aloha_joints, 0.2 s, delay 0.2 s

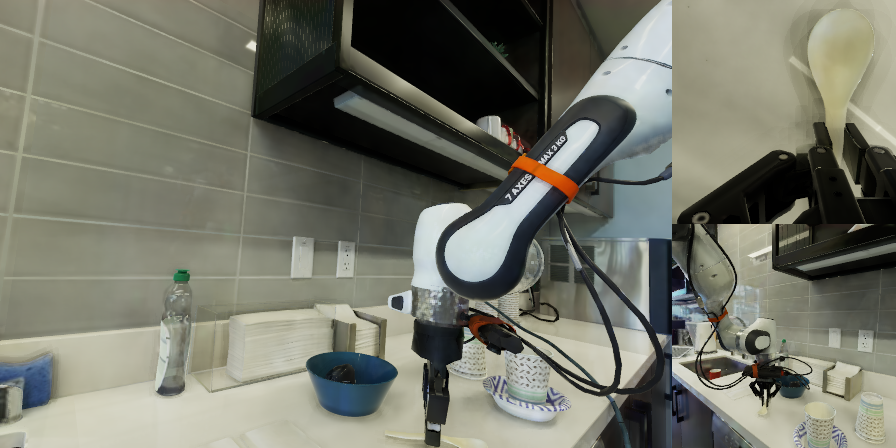R joints 11 10 -3 -134 1 145 -29, 515 73 22, 0 1 -100, -60 80 0, 11. Camera 232 538 287, 76 -65 8, -66 -75 7
[0.187, 0.181, -0.052, -2.331, 0.012, 2.527, -0.501, 0.13]

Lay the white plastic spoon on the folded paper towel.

[0.274, 0.173, -0.001, -2.163, -0.014, 2.342, -0.231, 0.00]
